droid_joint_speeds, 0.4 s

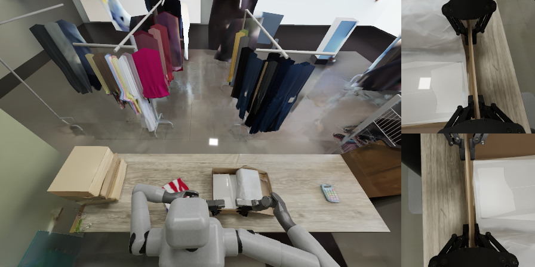R joints 61 112 -90 -125 29 -3 57, 189 -292 92, 2 55 -83, 100 -3 0, 7. L joints -65 22 92 -123 -74 46 13, 193 -172 99, -2 -72 -69, -100 3 0, 7. Camera -49 -28 1214, 63 -1 -78, 0 -100 1

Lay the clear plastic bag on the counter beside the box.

[0.00, 0.00, 0.00, 0.00, 0.00, 0.00, -0.01, 0.45, 0.00, 0.00, 0.00, 0.00, 0.00, 0.00, -0.01, 0.45]
